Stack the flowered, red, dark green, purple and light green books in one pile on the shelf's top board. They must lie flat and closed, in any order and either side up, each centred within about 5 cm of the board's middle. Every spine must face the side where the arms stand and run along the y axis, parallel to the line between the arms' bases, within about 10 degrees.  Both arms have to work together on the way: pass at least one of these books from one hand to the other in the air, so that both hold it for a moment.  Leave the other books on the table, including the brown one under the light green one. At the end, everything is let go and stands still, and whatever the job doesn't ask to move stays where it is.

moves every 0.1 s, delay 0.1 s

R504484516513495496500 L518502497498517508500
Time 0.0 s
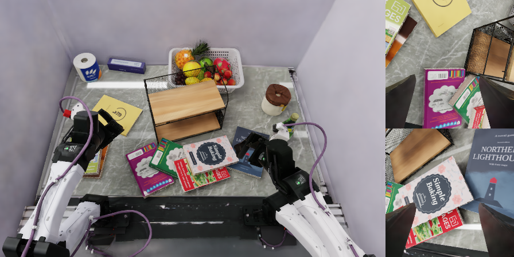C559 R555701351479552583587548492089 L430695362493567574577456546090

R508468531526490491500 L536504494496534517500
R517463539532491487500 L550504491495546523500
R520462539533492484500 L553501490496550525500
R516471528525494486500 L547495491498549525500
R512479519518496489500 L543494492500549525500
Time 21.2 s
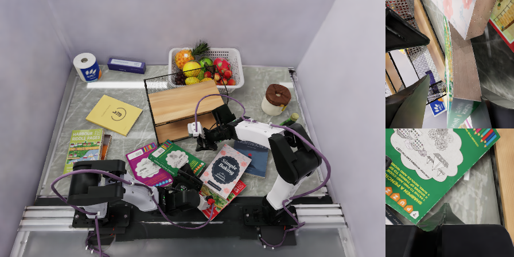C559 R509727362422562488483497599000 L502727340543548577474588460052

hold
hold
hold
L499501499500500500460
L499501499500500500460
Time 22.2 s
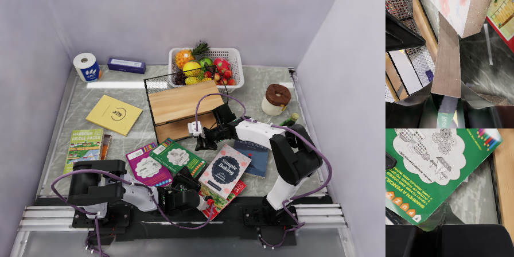C559 R509726361422561488483497598000 L501728340542549577472587460021

R551492510513510482500 L494464482514499494490
R570484504515513476500 L498463482512501493490
R583484494514513472500 L501466485510501493490
R586493471506510468500 L498476490507501497490
R585500454499507466500 L496484493505501502490
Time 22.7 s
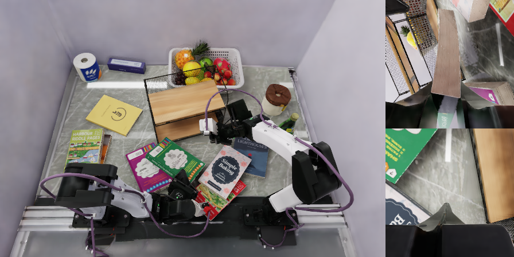C559 R523717366430571508492482598000 L499722335544541580473591468021

R578509434492501464500 L497475488505502505490
R573514422488495462500 L498464484505504507490
R564519420490487462500 L499445480506505507490
R556522421492480462500 L501430480506506507490
R543524436499474466500 L495421487506502508490
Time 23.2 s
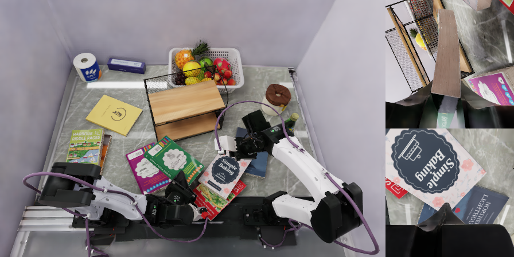C559 R548712346459591510485483597000 L499712330546541579465590473021

R534524453505472470500 L488420495507499511490
R524523471509473476500 L482420509507494512490
R517522483511475480500 L479421520507489513490
R514519491509482485500 L485424535506483508490
R512517495507487488500 L490426548506477504490
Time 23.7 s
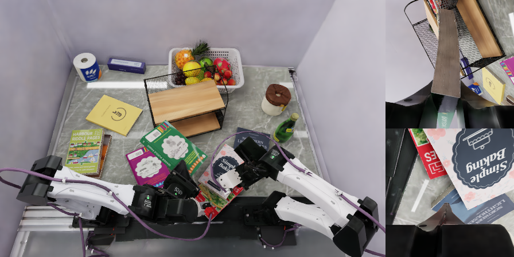C559 R553718329479598507449483584000 L499683330543541580460588476021

R510512499505493491500 L501440562506473499490
R508510500503496493500 L512454568505472496490
R507508501502498494500 L520473572506473492490
R507508501502499495500 L525483574506474490490
R507508501501499494500 L526496572508477487490
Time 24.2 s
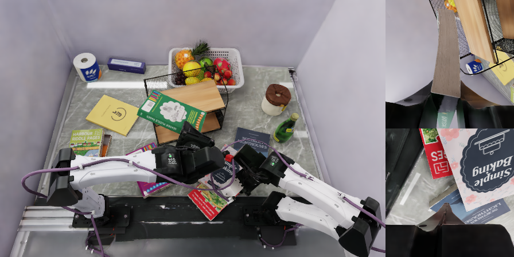C559 R554719328482598509441482579000 L503666356514538591473590467021

R507508501501499494500 L527502571509479485490
R507508501501499494500 L524508563510482484490
R507507501501499495500 L523510557511484484490
R505505501501500496500 L520510547511487485490
R502502501 L518510540510489486490
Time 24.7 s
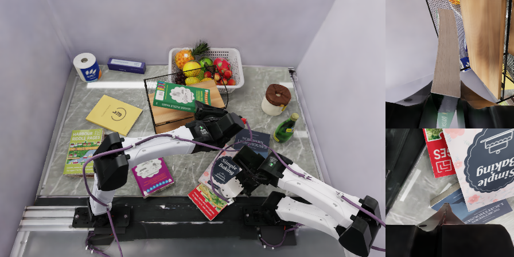C559 R556721328485598510440483578000 L512676383494534594487593465021

L513504529509491488490
L509498521508493490490
L506490511507495491490
L504484505507496492490
L503481502507497492490
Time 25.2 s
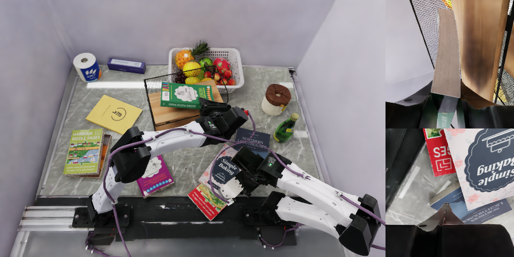C559 R556721328487599511439484578000 L515684393488532594493594467021

L503481501506497493490
L502482501506497494490
L502483501506497494490
L502485501505498495490
L502491500503499496490
